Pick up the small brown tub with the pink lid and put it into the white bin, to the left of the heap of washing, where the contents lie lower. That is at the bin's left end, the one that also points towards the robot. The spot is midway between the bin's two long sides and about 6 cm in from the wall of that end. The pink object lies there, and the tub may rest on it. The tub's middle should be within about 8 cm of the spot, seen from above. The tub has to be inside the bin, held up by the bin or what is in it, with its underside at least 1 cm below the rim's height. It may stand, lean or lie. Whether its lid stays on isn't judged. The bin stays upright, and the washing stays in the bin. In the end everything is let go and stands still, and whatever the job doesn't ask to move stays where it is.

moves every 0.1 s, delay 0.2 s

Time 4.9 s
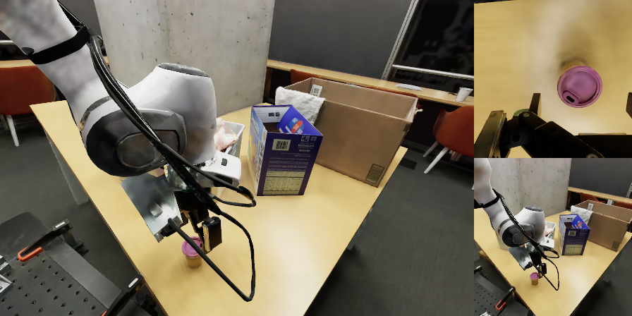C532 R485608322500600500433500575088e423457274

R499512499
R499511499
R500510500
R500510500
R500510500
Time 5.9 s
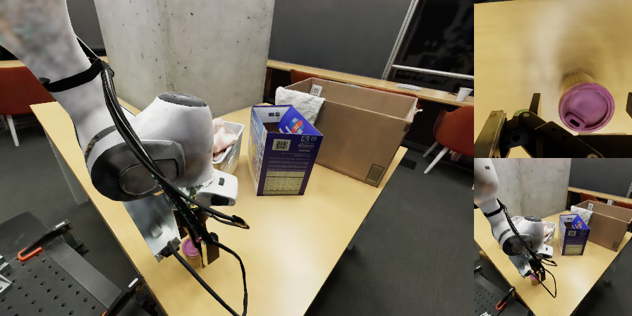C532 R485615322500600500433500575088e427461277

R500500500500500500460
R500500500500500500460
R500500500500500500460
R500500500500500500460
R500500500500500500460
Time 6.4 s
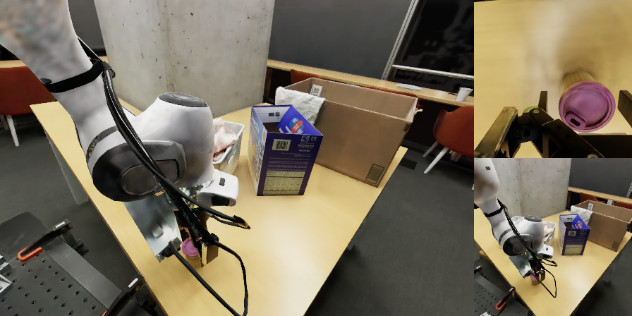C532 R485615322500600500433500575065e427461278

R500500500500500500460
R499501499500500500460
R499500499500500500460
R499500500500500500460
R499500500
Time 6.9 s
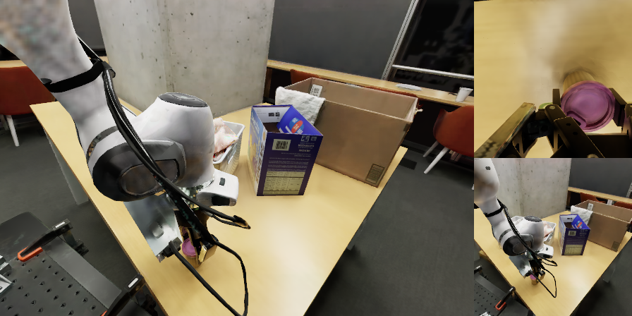C532 R485615322500600500433500575051e427461277

R499500499
R499500499
R499500500
R499500500
R499500499
R499500499
R499500499
R497494501
R496488502
R490472506
R486457510
R477439515
R468426517
R461421521
R457421522
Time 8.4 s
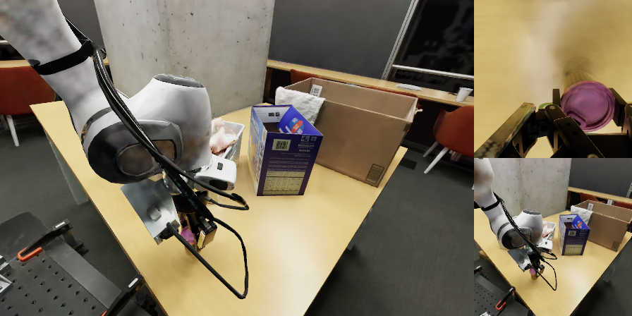C532 R481602329500600502432499574051e419455273

R455427523497505500490
R455432523497508500490
R456438525496512500490
R457442528496514499490
R458446533496516499490
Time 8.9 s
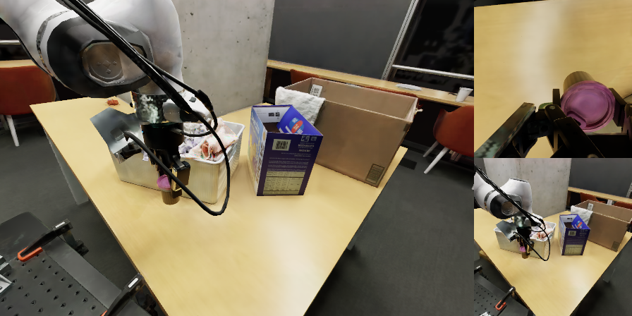C532 R466580341498600503436496577051e406447265

R459449537496517498490
R464457535496516498490
R470464531496515498490
R476469528496513498490
R486477517495510498490
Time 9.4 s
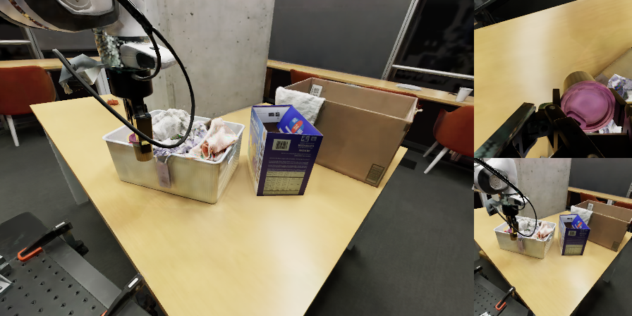C532 R449564357498600504451496587051e398445262

R487479519495510498490
R485481523495511498490
R481481529496512498490
R486485524496510498490
R486487526495510498490
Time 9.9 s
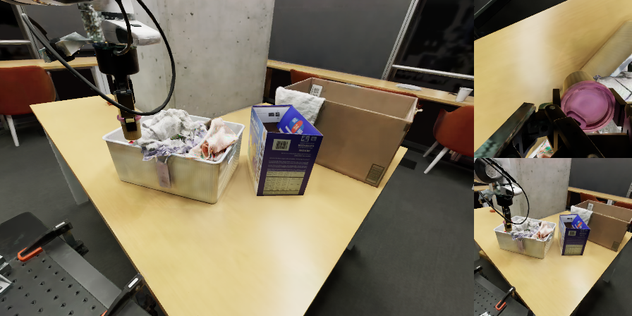C532 R441557367498600504461496592051e397445264

R486488528495511498490
R483487533495512498490
R488490527495509497490
R488492529495509497490
R488494532495511497490
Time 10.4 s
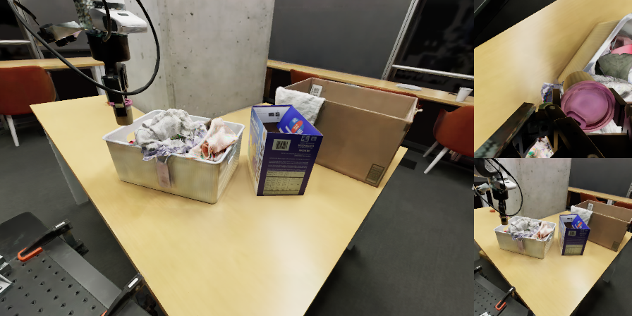C532 R431554380497600504471496596051e398447270

R486494537496512497490
R491495530496510497490
R492499532495510497490
R494502534495511497490
R493504540495512497490
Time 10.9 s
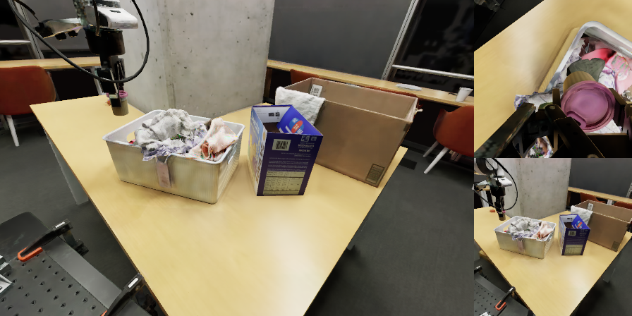C532 R425553391497600504480496598051e399450277

R496503532496510497490
R499508534496510497490
R503513535496511496490
R504517539495512496490
R505514531495510496490
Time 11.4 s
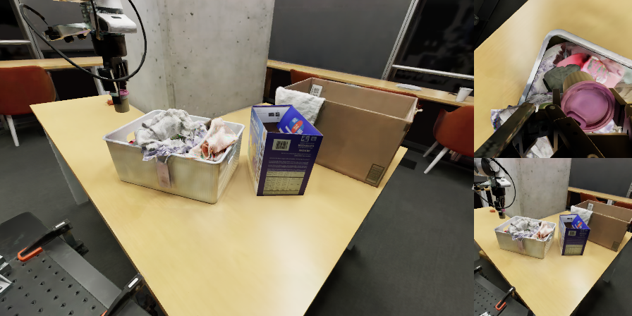C532 R420557403496600504490496599051e401457288

R510518529496510496490
R515519526496510496490
R518518523496510496490
R517517521496509495490
R514512516496508495490
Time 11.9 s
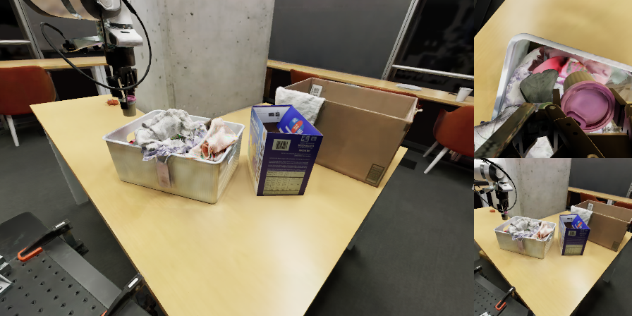C532 R421565414495600503500497600051e403465298

R513509512496506495490
R513506508496505495490
R514505505496504495490
R514504503496504495490
R513504503496504495490
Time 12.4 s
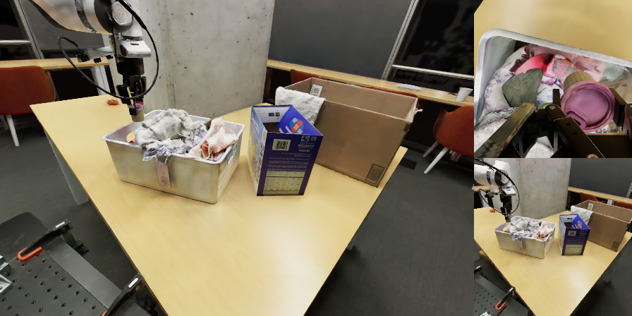C532 R424571420495600504505497600051e405472303

R512504502496503495490
R512504502496503495490
R511502501496503495490
R510500500496503495490
R509498499496503495490
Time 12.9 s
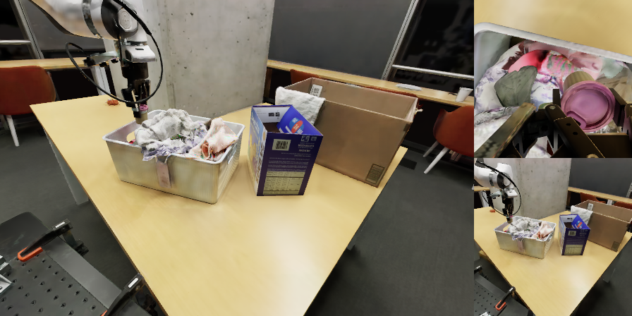C532 R425573421495600504506497600051e406474305

R508497498496503495490
R508496497496503495490
R507496496496503495490
R505497497496502495490
R503498499498501497490
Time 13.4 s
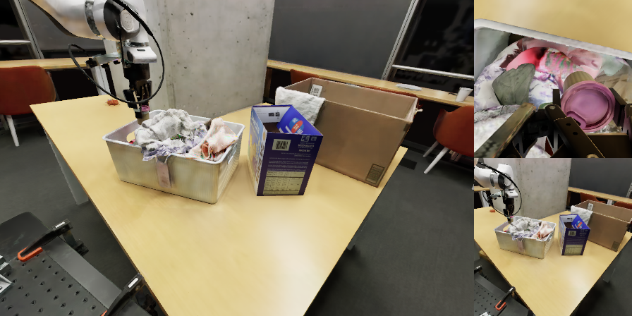C532 R427573421497600502507498600051e406475306

hold
hold
R502501499
hold
hold
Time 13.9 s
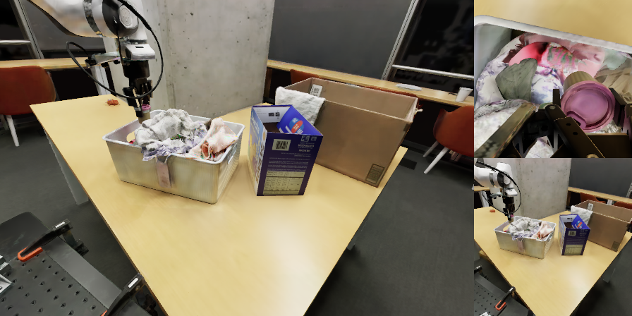C532 R428573421500600500508500600051e405476307

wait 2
R499502498
R499505497
R499507496
R499510494
R499511493
R500511493
R501511494
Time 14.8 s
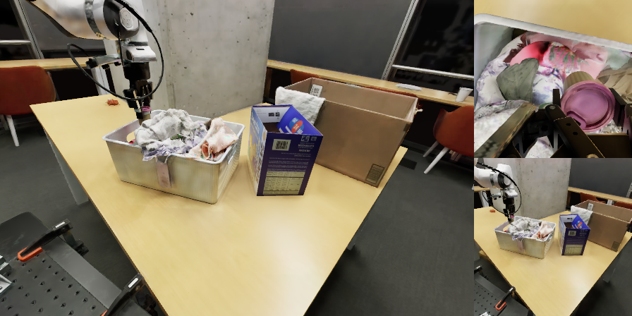C532 R427575420500600499508501600051e405476307

R501511495
R501511495
R501511496
R501511497
R502510498
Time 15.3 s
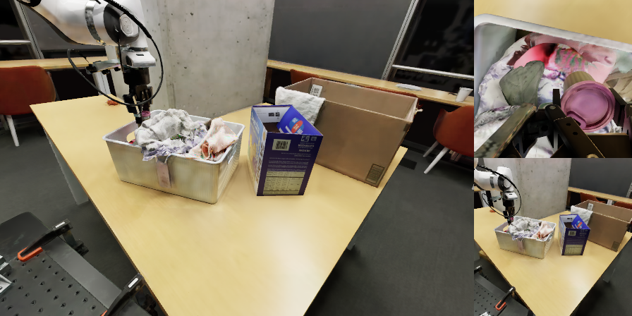C532 R427578418500600498508502600051e405476307

R502510499
R502511500
R502511500
R501512500
R501512500
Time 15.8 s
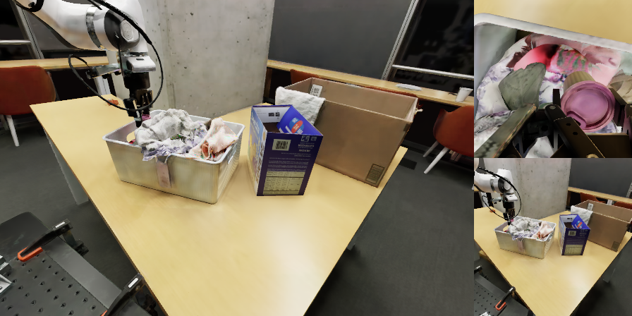C532 R427581418500600498508502600051e405477307

R501511500
R502511500
R502511500
R502511500
R501511500
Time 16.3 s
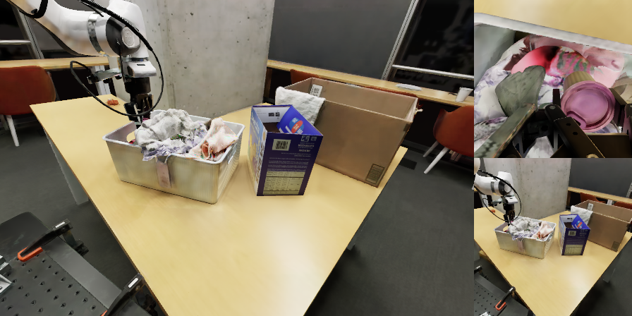C532 R427584418500600498508502600051e406478308

R501512500
R501511500
R501512500
R501513500
R501514499
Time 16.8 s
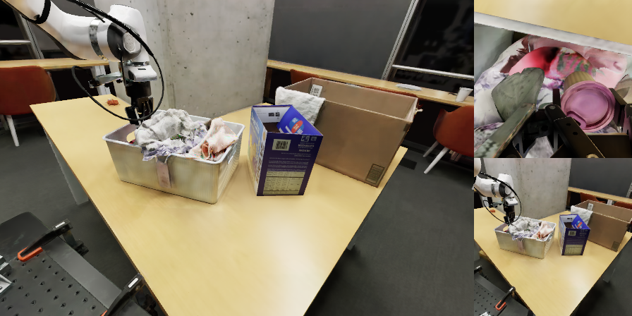C532 R427587418499600498508502600051e406479308

R500500500500500500490
R500500500
hold
hold
R500502499500500500537
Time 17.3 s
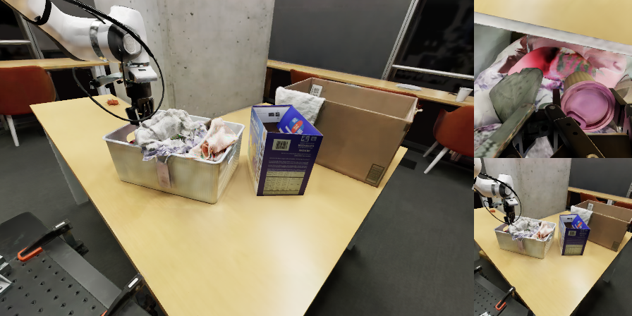C532 R427587418500600498508502600051e406479309

R500502499500500500537
R500502499500500500537
R500502499500500500529
R500501499500500500520
R500500499500500500510
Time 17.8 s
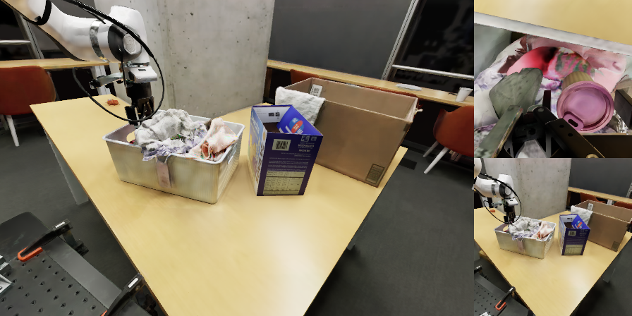C532 R427587418500600498508502600078e406479309

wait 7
R500491499
R500481500
R500464500
R499448499
R499436499
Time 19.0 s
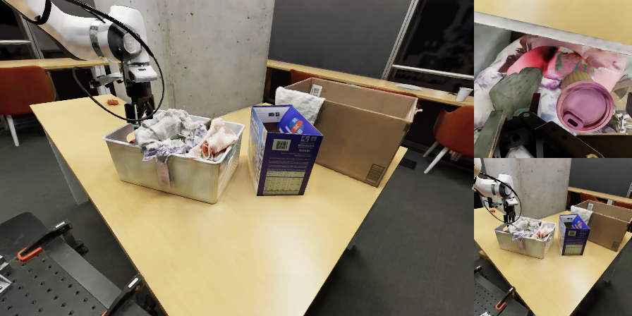C532 R428585419500600499508501600088e406478308

R498430499
R497436499
R496445500
R496466500
R495484501
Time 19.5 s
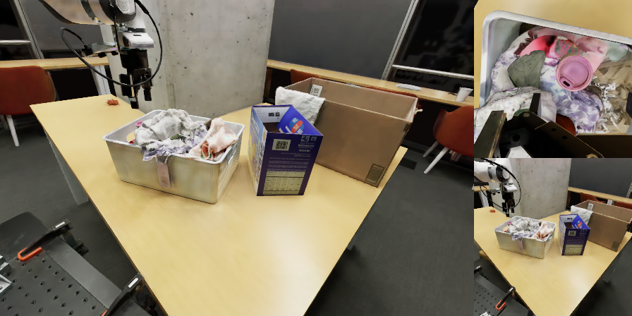C532 R429560418502600499508501600088e404472304

R495496501
R495500501
R495500501
R495500502
R495500502
R496499503
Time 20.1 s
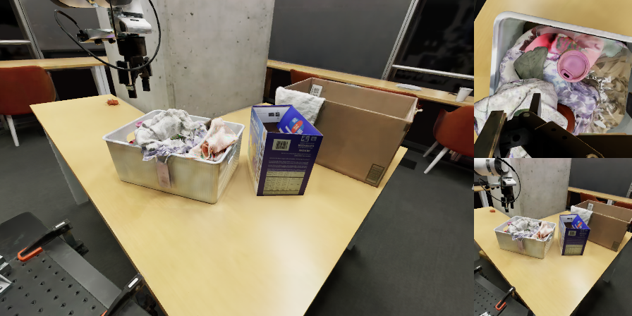C532 R428558418501600498508502600088e404471303

R497500503
R499500503
hold
hold
hold
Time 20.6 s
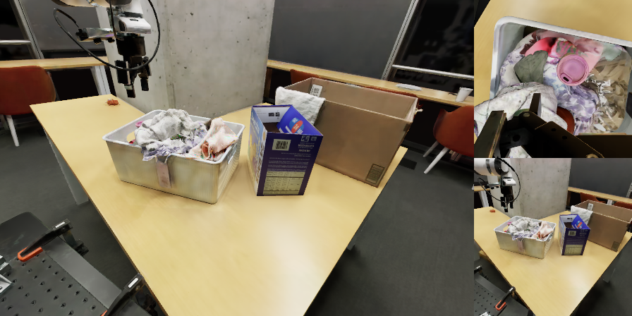C532 R427557419500600498508502600088e404471303

hold
hold
hold
hold
hold
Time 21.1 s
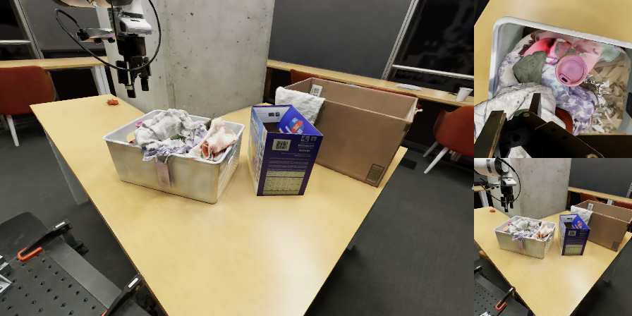C532 R427558419500600498508502600088e404471303

hold
hold
hold
hold
hold
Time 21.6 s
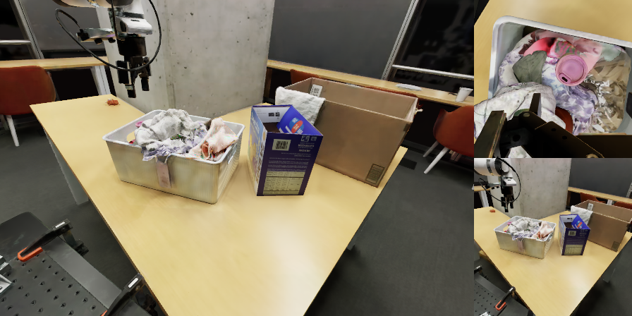C532 R427558419500600498508502600088e404471303

hold
hold
hold
hold
hold
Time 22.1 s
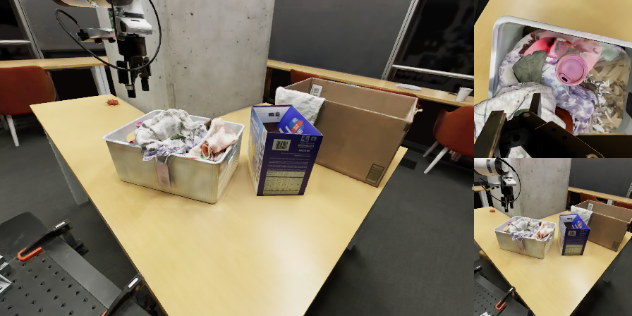C532 R427558419500600498508502600088e404471303

hold
hold
hold
hold
hold
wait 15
done
